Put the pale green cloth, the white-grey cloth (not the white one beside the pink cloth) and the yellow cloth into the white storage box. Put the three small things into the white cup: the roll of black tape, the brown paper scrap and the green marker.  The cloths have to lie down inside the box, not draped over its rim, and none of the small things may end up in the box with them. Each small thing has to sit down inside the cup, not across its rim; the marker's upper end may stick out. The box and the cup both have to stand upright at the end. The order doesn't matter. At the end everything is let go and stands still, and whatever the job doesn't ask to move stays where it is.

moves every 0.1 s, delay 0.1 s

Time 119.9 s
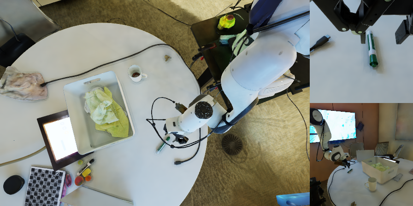C579 R523719239473591469576500435053e585577308

R497505491
R497504492
R497503492
R498503493
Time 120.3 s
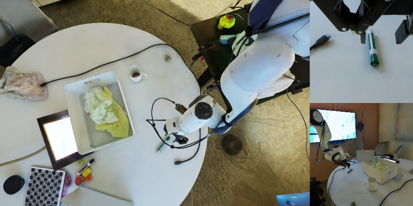C579 R523720238473591469576500435053e585578307

R498503494
R499503496
R500502497
hold
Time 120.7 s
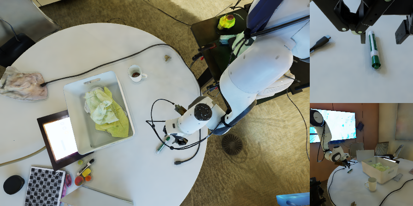C579 R523721236473591468576500435053e584579307

hold
hold
hold
hold
